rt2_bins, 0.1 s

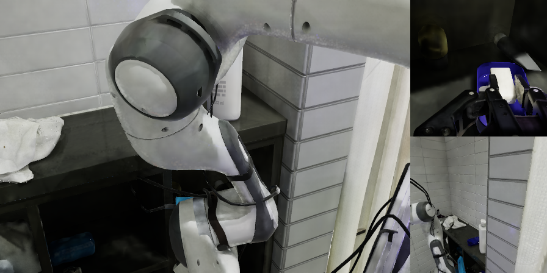R 460 -300 40, 46 -82 -35, -87 -49 0, 26. Camera 73 412 738, 43 -75 -51, -87 -50 0

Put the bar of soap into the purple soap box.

0 128 128 128 128 128 128 255
